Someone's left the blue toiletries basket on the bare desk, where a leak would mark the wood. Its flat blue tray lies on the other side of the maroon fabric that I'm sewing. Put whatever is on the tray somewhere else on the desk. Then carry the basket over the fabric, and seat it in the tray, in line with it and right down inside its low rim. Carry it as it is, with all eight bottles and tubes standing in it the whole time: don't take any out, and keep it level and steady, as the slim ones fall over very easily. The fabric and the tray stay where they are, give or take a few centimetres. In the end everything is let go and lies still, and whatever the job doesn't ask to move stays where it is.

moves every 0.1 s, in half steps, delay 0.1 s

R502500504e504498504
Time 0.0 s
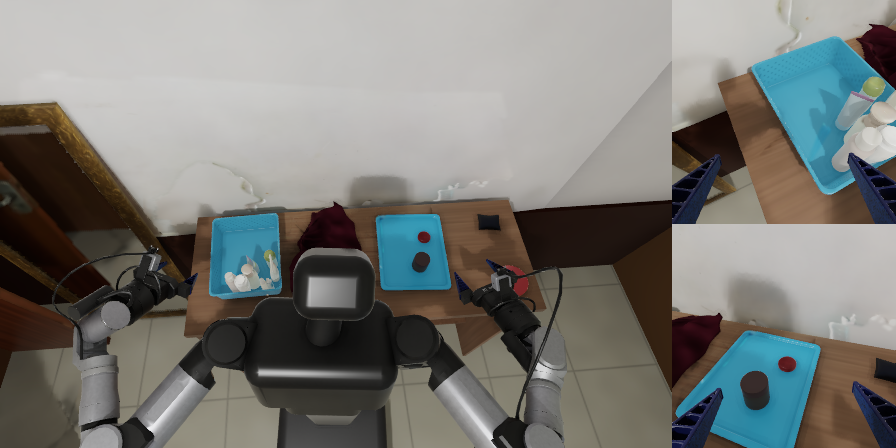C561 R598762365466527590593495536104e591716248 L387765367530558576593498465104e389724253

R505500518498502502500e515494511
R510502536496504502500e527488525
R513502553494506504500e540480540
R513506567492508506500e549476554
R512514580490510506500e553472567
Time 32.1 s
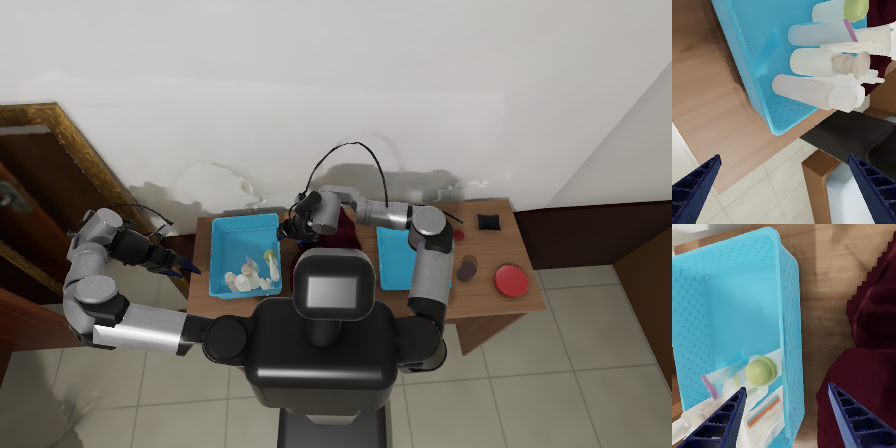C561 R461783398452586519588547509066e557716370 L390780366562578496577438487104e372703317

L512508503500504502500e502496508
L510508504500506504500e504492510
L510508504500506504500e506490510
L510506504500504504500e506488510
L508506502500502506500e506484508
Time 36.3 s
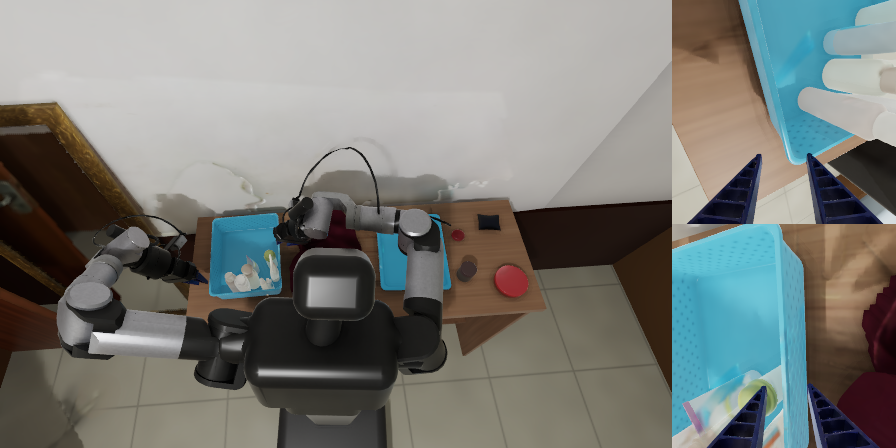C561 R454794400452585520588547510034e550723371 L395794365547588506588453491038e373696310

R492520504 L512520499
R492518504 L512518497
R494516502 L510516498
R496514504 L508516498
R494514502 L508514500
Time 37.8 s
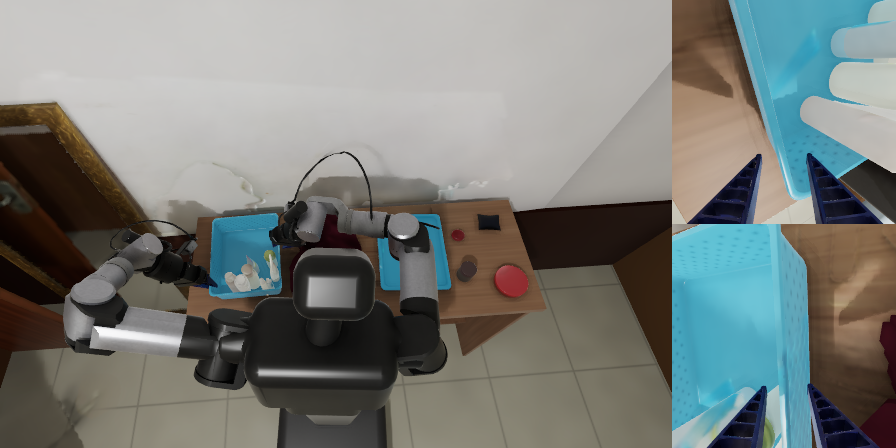C561 R450802402452585520588547510034e544728371 L400803366547588506588453491038e372700313

R498506500 L504506498
R498508500 L504508500
R498508502 L504508500
R498508500 L504508498
R498508500 L504508498
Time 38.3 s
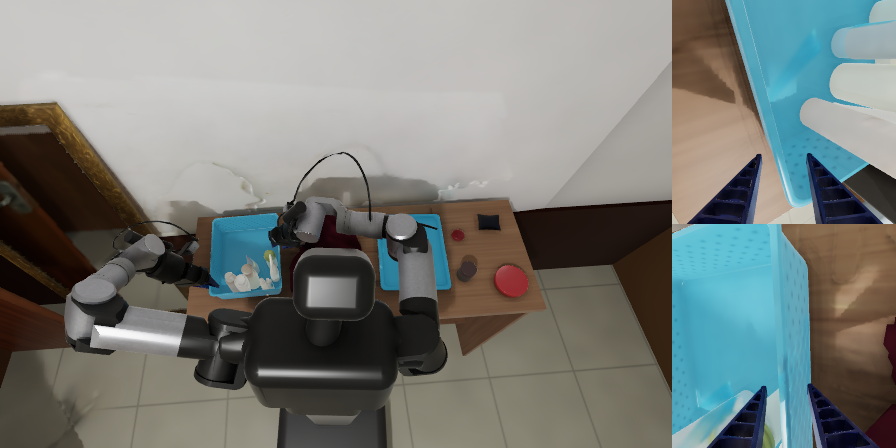C561 R449803403452585520588547510034e543728371 L401804366547588506588453491038e372701313

R500508500 L504508498
R500504500 L502504500
R500502500 L502502498
hold
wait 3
R502502500500502498466 L500500500500500500462
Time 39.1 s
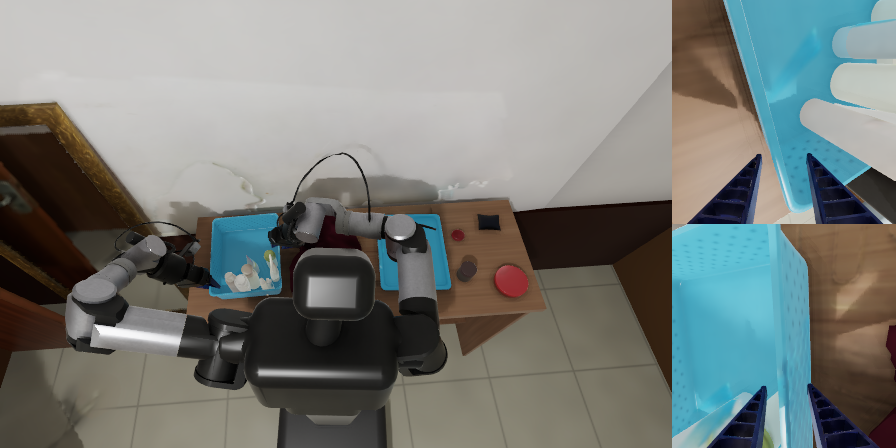C561 R449804403452586520588547510034e543729371 L402805366548588506588453491038e372701314

R500502500500502498466 L500500500500500500462
R500500500500500500480 L500500500500500500477
R498498500500500502486 L502500502500500498485
R498498500500500502486 L502500502500500498485
R498498498500500500486 L502500500500500500485
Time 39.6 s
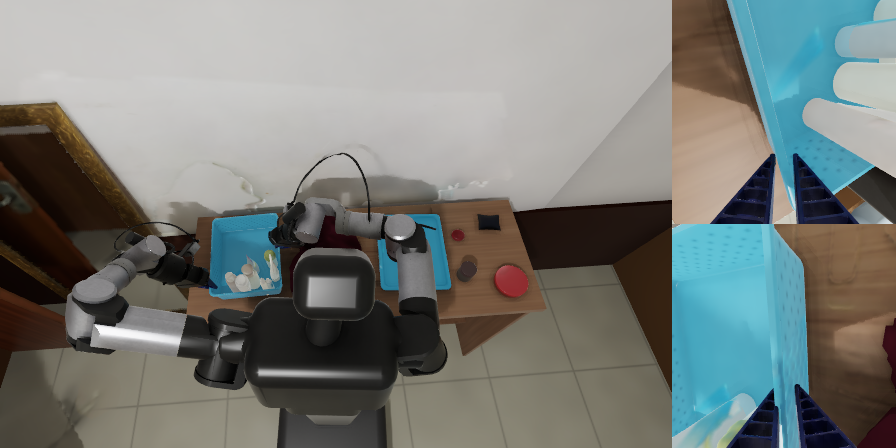C561 R449804403453586520588546509014e543729371 L401805365547588506588453491016e372701314

hold
hold
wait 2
R498486500 L502488500
R498476500 L502476500
R496466502 L500466502
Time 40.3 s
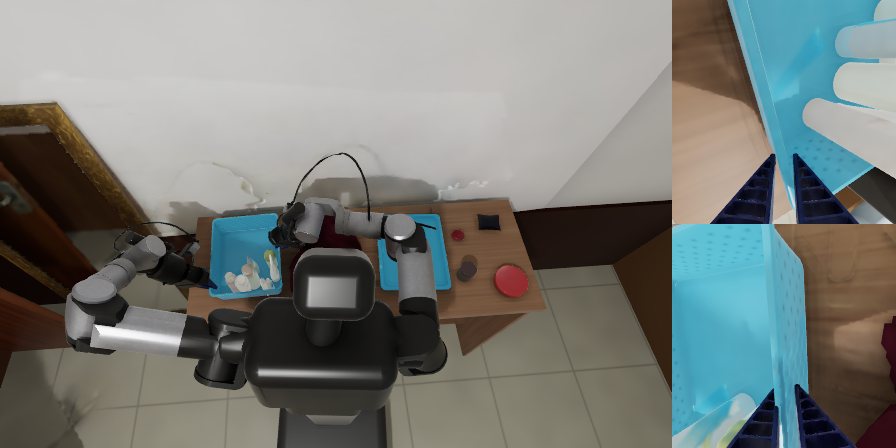C561 R449803402453586520588546509014e543728371 L401804365547588506588453491016e372701313

R498466502 L502466504
R500476502 L502478504
R500488502 L504490502
R498494500 L502496502
R498496502 L502496502
